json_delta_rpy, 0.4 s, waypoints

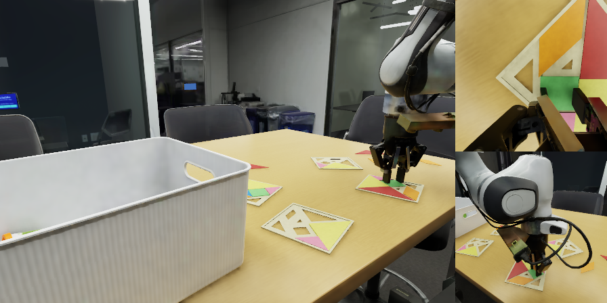R 409 -150 19, 0 0 -100, 40 92 0, 33. Camera 26 535 273, 86 -45 -26, -47 -88 -2

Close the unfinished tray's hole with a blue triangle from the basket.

{"arm": {"position": {"x": 1.1, "y": -0.2, "z": 43.8}, "rotation": {"roll": 0.3, "pitch": 0.1, "yaw": -0.1}, "grip": 0.80}}
